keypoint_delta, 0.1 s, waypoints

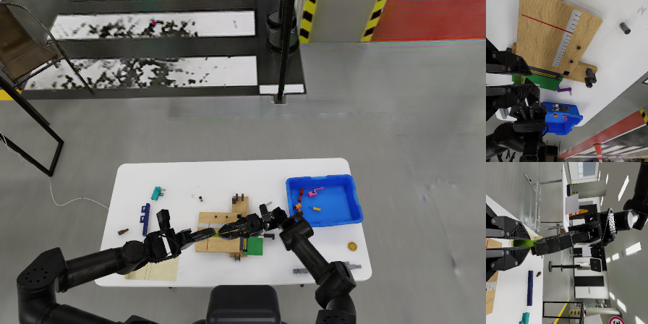R -112 1170 330, -97 6 -23, -23 6 97, 11. L -153 1154 329, 66 65 38, 63 -75 19, 14. Camera 1339, -2 87 49, 100 2 0

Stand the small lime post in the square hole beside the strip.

R501500499502499489496501514 L500499501492512495509492501
